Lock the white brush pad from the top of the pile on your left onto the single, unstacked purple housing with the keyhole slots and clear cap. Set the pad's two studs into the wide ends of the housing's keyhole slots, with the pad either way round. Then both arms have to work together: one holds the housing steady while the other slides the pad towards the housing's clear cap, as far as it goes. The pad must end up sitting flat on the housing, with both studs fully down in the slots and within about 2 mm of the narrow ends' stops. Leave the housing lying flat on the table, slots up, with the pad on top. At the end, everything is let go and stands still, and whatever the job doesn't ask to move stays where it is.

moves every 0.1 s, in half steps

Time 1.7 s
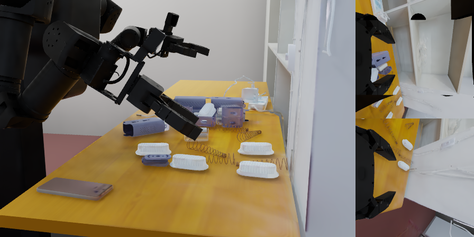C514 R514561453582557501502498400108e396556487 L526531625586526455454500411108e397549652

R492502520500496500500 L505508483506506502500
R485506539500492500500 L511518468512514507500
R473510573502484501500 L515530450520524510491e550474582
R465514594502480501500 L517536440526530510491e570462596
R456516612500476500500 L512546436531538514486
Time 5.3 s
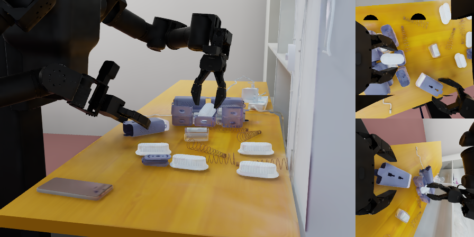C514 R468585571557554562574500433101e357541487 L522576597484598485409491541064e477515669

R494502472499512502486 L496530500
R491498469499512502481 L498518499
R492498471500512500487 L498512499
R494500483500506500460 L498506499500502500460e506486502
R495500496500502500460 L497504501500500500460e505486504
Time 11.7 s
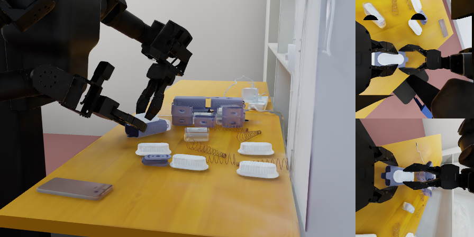C514 R467585565562554557568500427076e351537487 L469577568463586464431501573038e473517672

R486524492495498507490 L535510514507490494490
R485524494495500507490 L535510514505490493490
R487520495496500505490 L528508511504492495490
R491516496 L522508509503494497490
R493512497499500504490 L517506507503496497490
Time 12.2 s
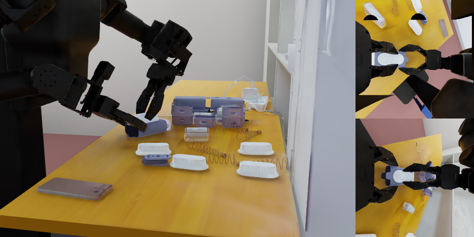C514 R467585565562555557568499427076e352537487 L469577568464586464431501572038e473517672

R494510498 L513506505
R496508499 L509504504503496499490
R498504499499500502490 L504504501500498500490
R498500499 L500502500
hold
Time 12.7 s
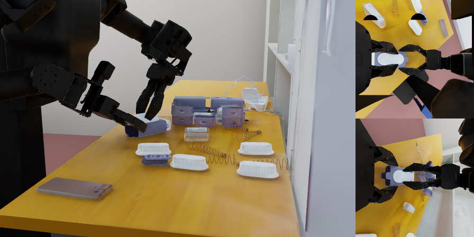C514 R467585565561555557568500427076e352537487 L469577568464586464431501572038e473518672

hold
hold
hold
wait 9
R500502500501500498514 L501502503502500501522
R500502500501500498514 L501502503502500501522
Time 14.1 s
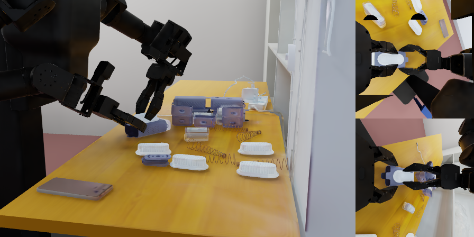C514 R467585565561555557568500427079e352537487 L469578568464586464431501572045e473518672

R500502500500500500512 L502502501500500500520
R501502496500500500506 L500500500500500500509
R503498497
R503500497
hold
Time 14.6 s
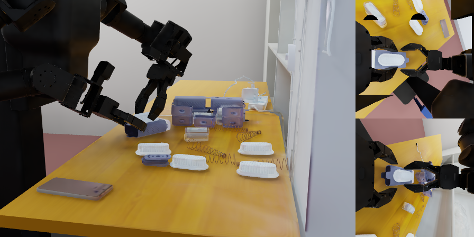C514 R467585565561555557568500427088e351537487 L470578568464586464430501572059e473517672

hold
R501494498 L500488500
R500488500 L500478500
R495474496500498500500 L507456503500498500500
R489464496500494500500 L510442506500496500500
R485460488500492500500 L520436510499492497500
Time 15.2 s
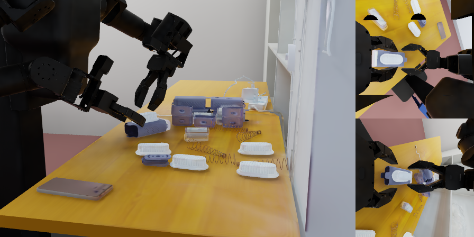C514 R465579564560555559570500429088e351536485 L470569569463586464429499571059e474515673

R483460483500492500500 L523438513499490497500
R484472485500494500500 L521454512500492496500
R487482489500496500500 L516470508499494497500
R493492495 L507486505
R498496499 L506496502
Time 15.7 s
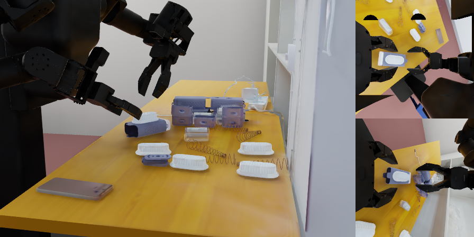C514 R463574561557555561573500432088e350533481 L473561571466586462426500567059e473510676

hold
hold
hold
hold
hold
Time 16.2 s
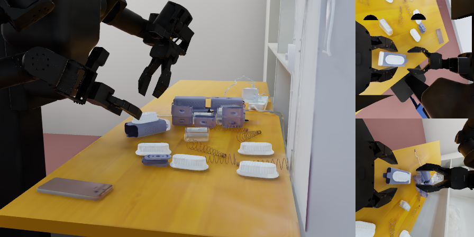C514 R463574561557555561573500432088e350533481 L473560571466586462426500567059e473510676

hold
hold
hold
hold
hold
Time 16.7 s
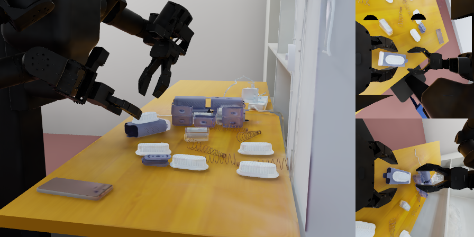C514 R463574561557555561573500432088e350532481 L473560571466586462426501567059e473510676

hold
hold
hold
hold
hold
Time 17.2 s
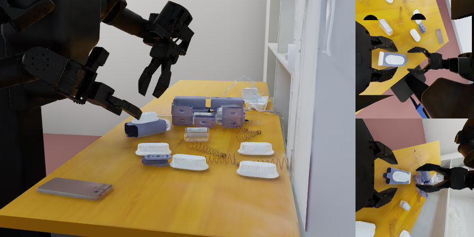C514 R463574561557555561573500432088e350532481 L473560571466586462426501567059e473510676

done
